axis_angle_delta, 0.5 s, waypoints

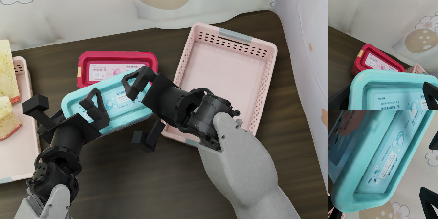R 489 45 246, 53 53 -66, 34 59 74, 89. L 479 171 240, 84 -21 -50, 14 -81 57, 90. Camera 153 44 1257, 28 -4 -96, -13 -99 0

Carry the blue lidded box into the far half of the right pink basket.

right position: 1.0 -4.6 0.7; rotation: 0.37 -0.13 -0.92 9.2; gripper: 8.9
left position: 2.4 -8.9 0.7; rotation: -0.43 0.13 -0.89 13.2; gripper: 8.9
